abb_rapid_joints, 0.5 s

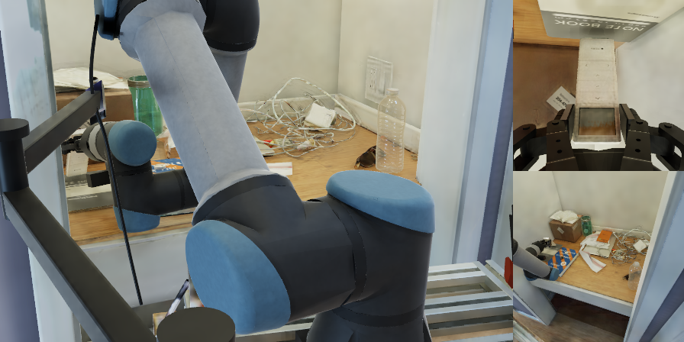R joints -169 -35 103 -232 -84 178, 717 302 110, 92 29 -26, -30 95 0, 41. Camera -536 307 501, 89 -28 -36, -29 -96 0
MoveAbsJ [-169.2,-35.4,102.7,-232.4,-83.5,178.3], vmax, fine, tool0;
g_MoveTo 41.1;

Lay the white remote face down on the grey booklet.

MoveAbsJ [-169.3,-34.8,105.1,-234.3,-83.4,178.1], vmax, fine, tool0;
g_MoveTo 0.8;
